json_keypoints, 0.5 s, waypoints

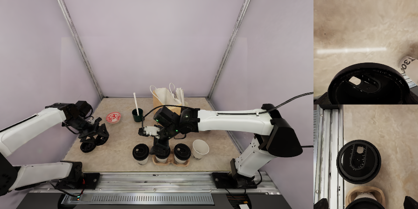R 118 17 174, 2 59 -81, 100 -4 -1, 94. L 176 319 137, 3 -39 -92, 13 -91 39, 90. Camera -155 -4 663, 77 0 -64, 0 -100 0
{"right": {"points": [115.9, -53.2, 271.1, 61.2, 19.6, 174.3, 175.4, 14.7, 173.6]}, "left": {"points": [172.4, 366.4, 247.5, 183.1, 269.1, 158.9, 168.8, 369.2, 115.5]}}

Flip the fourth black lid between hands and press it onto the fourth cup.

{"right": {"points": [123.6, -102.5, 281.1, 69.0, 1.2, 218.6, 183.1, -0.7, 219.9]}, "left": {"points": [159.0, 314.7, 260.8, 169.7, 194.5, 209.1, 156.8, 271.5, 136.9]}}
